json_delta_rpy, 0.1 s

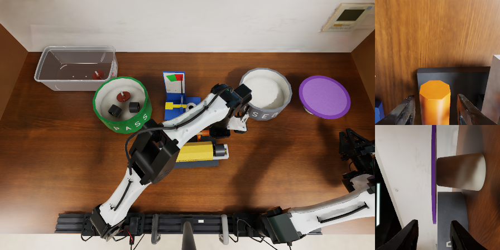R 310 -580 86, 96 26 0, 0 1 -100, 30. L 317 -104 69, -1 0 -100, -100 -6 1, 38. Camera 43 1 785, 39 1 -92, 1 -100 0

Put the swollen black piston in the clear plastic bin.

{"left": {"position": {"x": -1.4, "y": -0.5, "z": 7.3}, "rotation": {"roll": -0.4, "pitch": -0.2, "yaw": 0.2}}}
